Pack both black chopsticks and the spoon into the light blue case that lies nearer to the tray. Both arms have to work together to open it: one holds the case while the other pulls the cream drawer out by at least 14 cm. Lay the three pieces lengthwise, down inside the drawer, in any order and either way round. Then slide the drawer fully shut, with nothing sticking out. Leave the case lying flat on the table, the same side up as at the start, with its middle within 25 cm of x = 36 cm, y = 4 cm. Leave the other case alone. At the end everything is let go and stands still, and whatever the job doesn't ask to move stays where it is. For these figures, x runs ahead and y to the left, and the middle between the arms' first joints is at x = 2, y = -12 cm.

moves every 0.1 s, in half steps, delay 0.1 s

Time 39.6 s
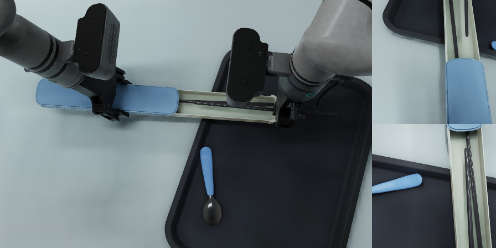C576 R539684302499600501511500599005e586600277 L474693310542591497492500400050e430603263

R508502512500492500496
R506504509500492500496
R503502505
hold
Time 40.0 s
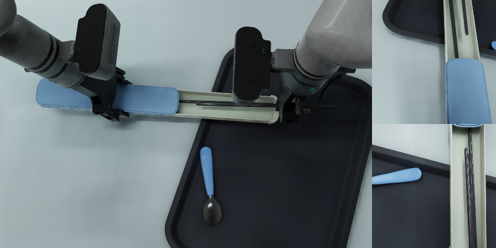C576 R541685304499600500505500600005e586600277 L474693310542591497492500400050e430603263

hold
hold
R495510503
R493522505502502502496
R489524504
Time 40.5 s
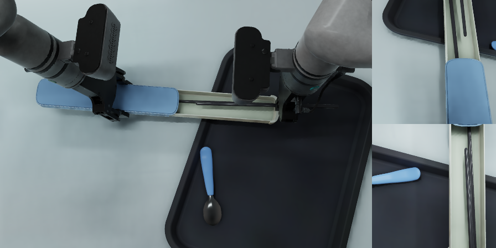C576 R540686305499600501506500600005e586601277 L474693310542591497492500400050e430603263

R487520502500504502496
R469512503
R457506504
R438502505
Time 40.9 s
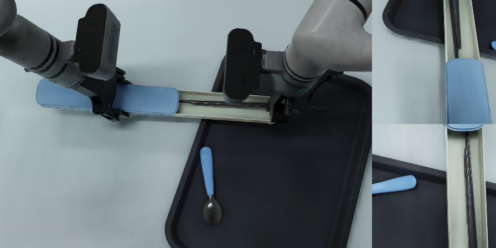C576 R536690306498600500508500600005e582603277 L474693310542591497492500400050e430603263

R430502504
R431502502
R441502502
R463502502
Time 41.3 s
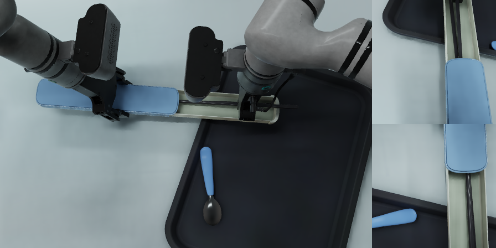C576 R524690307497600500508500600005e571603279 L474693310542591497492500400050e430603263

R471502501
R471500503
R478500500
R484500499
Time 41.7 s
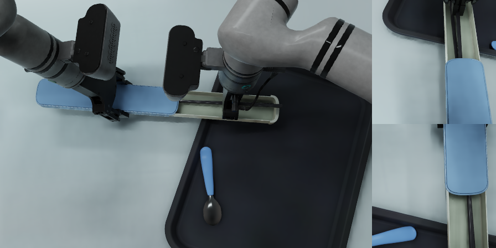C576 R518691307498600501508500600005e564603279 L474693310542591497492500400050e430603263

R486500501
R484502499
R486504498
R490508500
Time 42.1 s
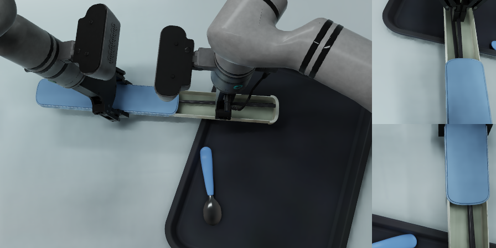C576 R516691307498600501508500600005e561603278 L474693310542591497492500400050e430603263

R492510501
R494510499
R494510499
R496506501500496498496
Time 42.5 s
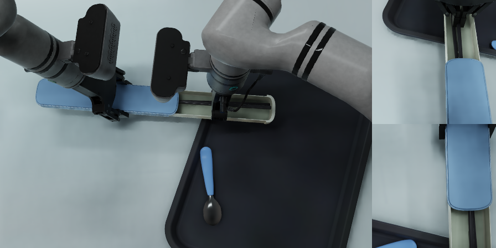C576 R514693307497600501508500600005e560604278 L474693310542591497492500400050e430603263

R497502504
hold
hold
R498500500500498500514
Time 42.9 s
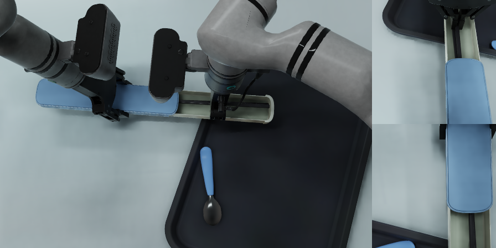C576 R514693308498600501506499600005e558604278 L474693310542591497492500400050e430603263

R498500500500498500506
hold
hold
hold
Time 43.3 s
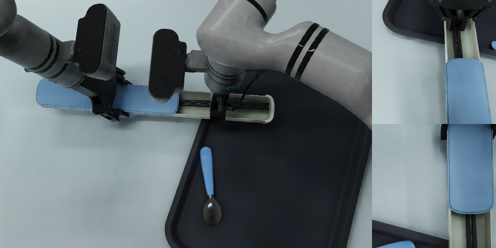C576 R514693308498600501506499600011e558604278 L474693310542591497492500400050e430603263

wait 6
R500478498
R501454496500502500500
R501452494500520500517
R502462486500534500517
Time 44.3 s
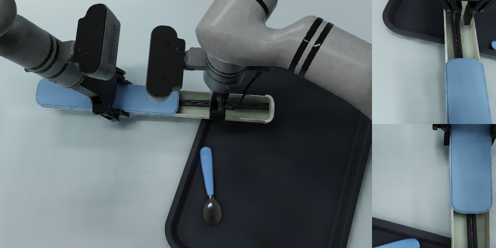C576 R513688306498600500509500600013e559602278 L474693310542591497492500400050e430603263

R501478474500536500512
R502490468500536500500
R504498464500536498500
R504500464500536498500
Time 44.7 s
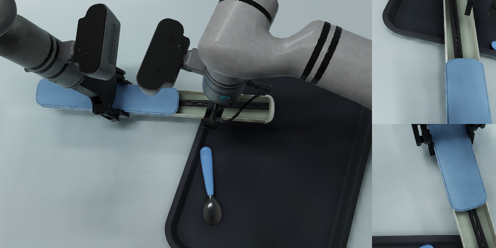C576 R513684300498600500536500593027e562601279 L474693310542591497492500400050e430603263

R503502462500536500500
R504504464500536500500
R504504464500536498500
R502504464500536498500
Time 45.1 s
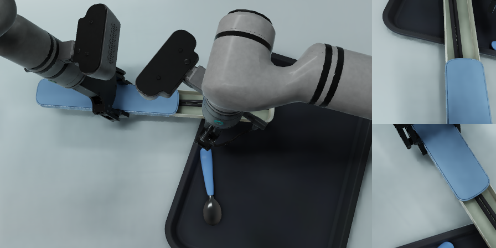C576 R513685292498600501561501579027e565603279 L474693310542591497492500400050e430603263

R499504459500534500500
R501504460500534500500e503526492
R501504460500534500500e499528492
R499506459498536500500
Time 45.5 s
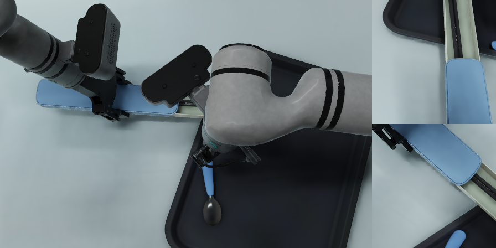C576 R513685284499600501580500560027e565606278 L474693310542591497492500400050e430603263

R499508459498536500500
R499512461500536500500
R500508478500518500500
R502508480500516500500
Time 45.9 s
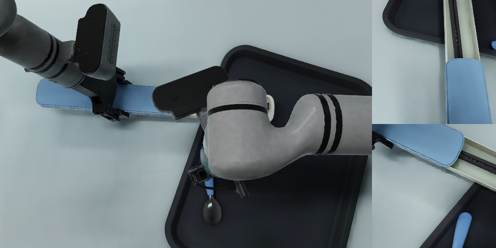C576 R512687276499600501593501538027e565610276 L474693310542591497492500400050e430603263

R500510478500524498500
R500512476498520498500
R500506488500510500500
R502504490500510500500
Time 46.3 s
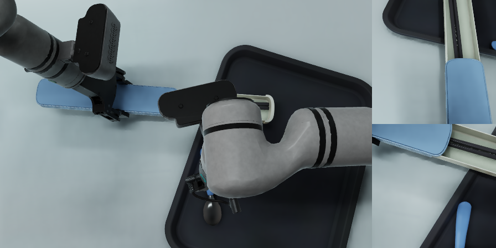C576 R512688272500600500597500525027e564613275 L474693310542591497492500400050e430603263

R500506488500514500500
R500508486500512500500
R500508486500512500500
R500506486500514500500
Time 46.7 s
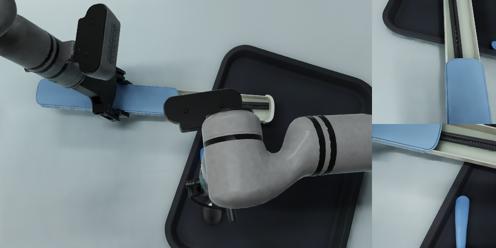C576 R512689270500600500599500516027e564614275 L474693310542591497492500400050e430603263

R500504490500510500500
R501504494
hold
hold
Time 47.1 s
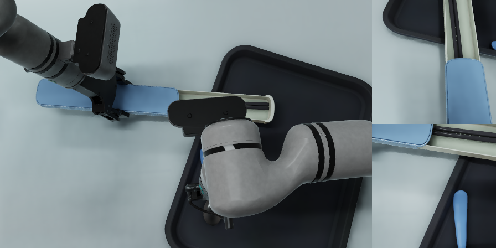C576 R512690268500600500599500510027e564616274 L474693310542591497492500400050e430603263

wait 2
R499524508
R498544512
R496544511
R497536508500502500500
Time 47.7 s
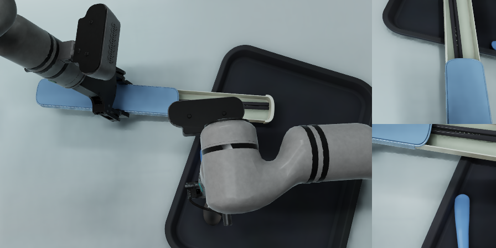C576 R512696270500600501599500510027e564618273 L474693310542591497492500400050e430603263

R497526506
R497522504
R498520502
R500518500
